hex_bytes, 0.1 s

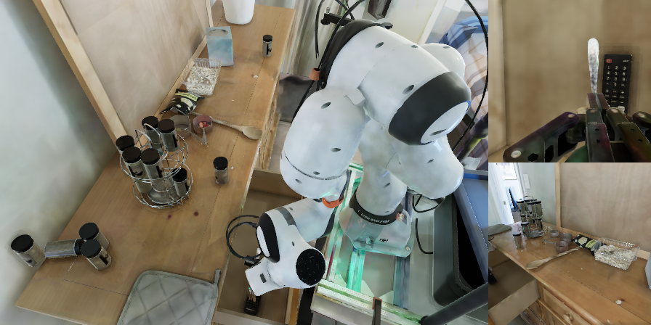R 40 912 351, -29 89 34, 91 37 -21, 4. Camera 1074, 0 77 64, 100 0 0

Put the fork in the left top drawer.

7ED7FD8A18127F4810FFF
